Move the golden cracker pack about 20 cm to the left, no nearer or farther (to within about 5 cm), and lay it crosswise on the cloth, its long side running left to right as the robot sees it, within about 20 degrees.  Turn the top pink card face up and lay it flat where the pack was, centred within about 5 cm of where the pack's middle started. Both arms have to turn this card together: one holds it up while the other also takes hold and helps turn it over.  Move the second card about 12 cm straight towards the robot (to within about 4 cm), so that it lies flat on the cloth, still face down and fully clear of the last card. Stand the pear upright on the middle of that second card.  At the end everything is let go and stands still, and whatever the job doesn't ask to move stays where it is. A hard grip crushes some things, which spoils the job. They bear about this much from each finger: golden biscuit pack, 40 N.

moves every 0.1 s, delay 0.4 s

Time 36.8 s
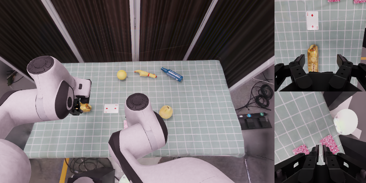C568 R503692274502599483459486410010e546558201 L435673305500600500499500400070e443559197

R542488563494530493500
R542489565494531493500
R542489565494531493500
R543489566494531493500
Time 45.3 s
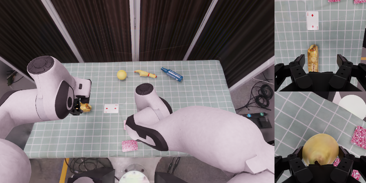C568 R514714283512596474415496447072e548566231 L435673305500600500499500400070e443559197

R457492462501486500490
R465500470501489500490
R474507478501492499490
R486511489501496499490
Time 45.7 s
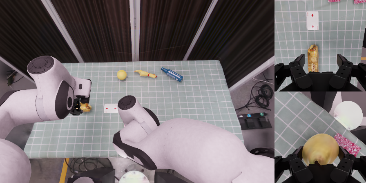C568 R501713272515596477426496433072e544565227 L435673305500600500499500400070e443559197

R493514496
R496514501
R497512502
R497508503
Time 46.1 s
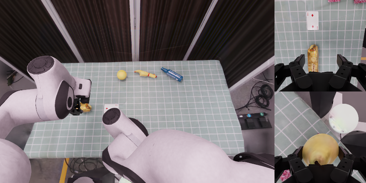C568 R491714262518596479434496425072e540565225 L435673305500600500499500400070e443559197

R496504503
R495501504
R495500504
R495500504
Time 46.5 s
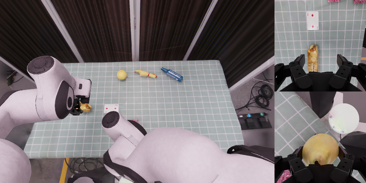C568 R491717261518596479435496424072e540566228 L435673305500600500499500400070e443559197

R496500503
R498500502
hold
hold
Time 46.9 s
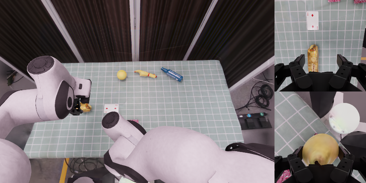C568 R490718261518596480435496424072e539567229 L435673305500600500499500400070e443559197

R502499500
R502499499
hold
hold
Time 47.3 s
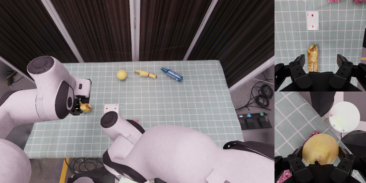C568 R489718262518596480435497424072e539567230 L435673305500600500499500400070e443559197

hold
hold
R500499500500500500514
R500499500500500500513
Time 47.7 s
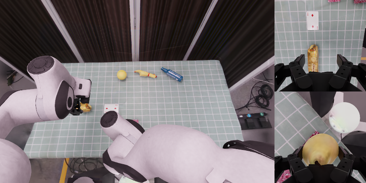C568 R490718262518596480435497424072e539567230 L435673305500600500499500400070e443559197

R500499500500500500513
R500499500500500500507
hold
hold
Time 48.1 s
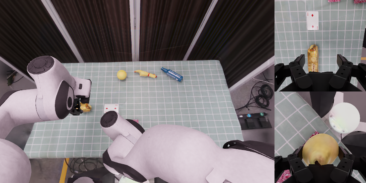C568 R490718262519596480435497424075e539567230 L435673305500600500499500400070e443559197

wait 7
R499494501
R498489502
R496481504
R495475504
R493461507
R492449509
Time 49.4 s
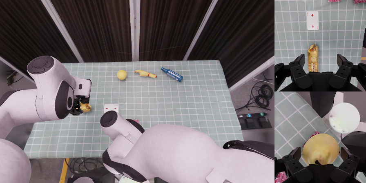C568 R490718262519596479435497424085e539567229 L435673305500600500499500400070e443559197

R490438512
R490432514
R492439512
R494448510
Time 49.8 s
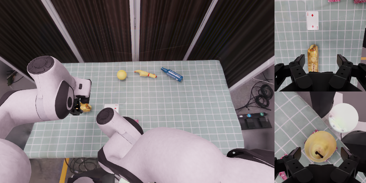C568 R488711264520596479434497425085e539565225 L435673305500600500499500400070e443559197

R498469505
R500485502498498502500
R501496499498498502500
R502501498498499502500
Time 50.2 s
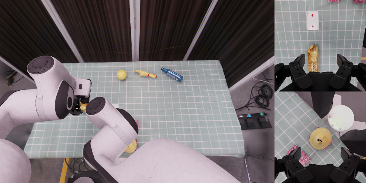C568 R484692268520596480434498425085e541561214 L435673305500600500499500400070e443559197

R501502499498499502500
R501502499498499502500
R501502499
R501502499
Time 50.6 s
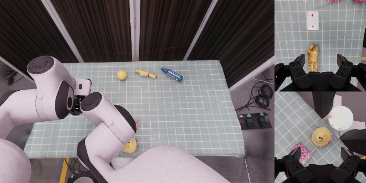C568 R483686269520596481434499425085e542560210 L435673305500600500499500400070e443559197

R501502499
R501501499
R500501499
hold
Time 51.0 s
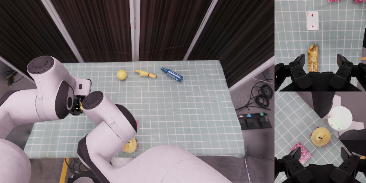C568 R484686269519596480435497424085e542560210 L435673305500600500499500400070e443559197

hold
hold
hold
hold
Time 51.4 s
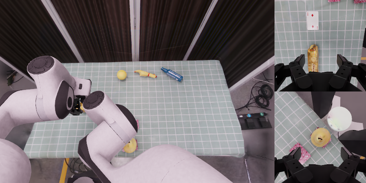C568 R484687268519596479435496424085e542560210 L435673305500600500499500400070e443559197

hold
hold
hold
hold
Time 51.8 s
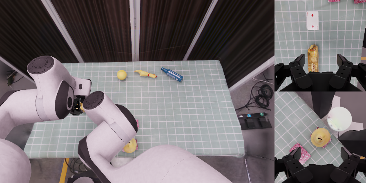C568 R484687268519596479435496424085e542560210 L435673305500600500499500400070e443559197

hold
hold
hold
hold
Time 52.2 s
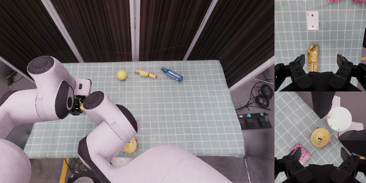C568 R484687268519596479435496424085e542560210 L435673305500600500499500400070e443559197

hold
hold
hold
hold
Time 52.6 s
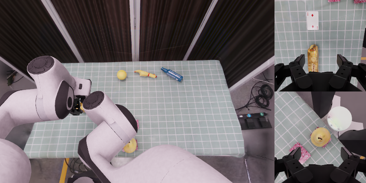C568 R484687269519596479435496424085e542560210 L435673305500600500499500400070e443559197

done
